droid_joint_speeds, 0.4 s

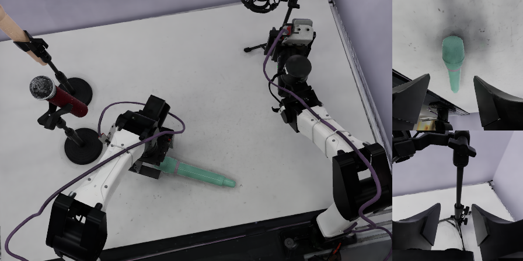R joints 6 99 58 39 21 -1, 519 -312 226, 97 -26 -3, -26 -97 2, 56. L joints -35 111 89 -67 0 -96, 284 66 87, 1 1 -100, 88 -48 0, 75. Camera 13 27 1137, 30 -6 -95, -20 -98 0

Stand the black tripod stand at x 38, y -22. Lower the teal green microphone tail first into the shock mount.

[0.01, 0.01, 0.00, 0.01, 0.02, -0.01, 0.40, 0.00, 0.01, 0.01, 0.00, -0.01, 0.00, 0.18]
